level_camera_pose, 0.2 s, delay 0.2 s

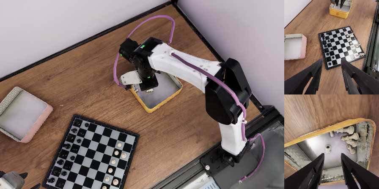R 27 692 302, 3 100 4, -30 -3 95, 39. L -295 547 -54, 38 75 55, 83 -2 -56, 43. Camera 750, 1 94 34, 100 -2 0
R507673325503600504470497595039 L426637236538575555583498444043

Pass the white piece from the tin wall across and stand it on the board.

R507673324507600503472500596040
